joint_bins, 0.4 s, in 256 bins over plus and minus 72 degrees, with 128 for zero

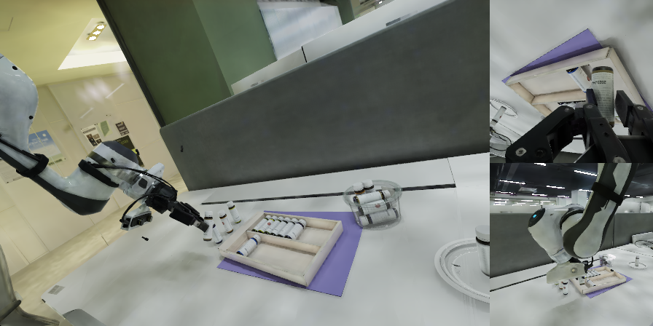R joints 50 34 -20 -117 -36 133 102, 525 172 103, 17 -58 -79, 71 63 -31, 23. Camera 160 -340 374, 75 61 -24, 51 -78 -38

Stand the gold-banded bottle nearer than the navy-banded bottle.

141 155 126 157 136 100 167 0
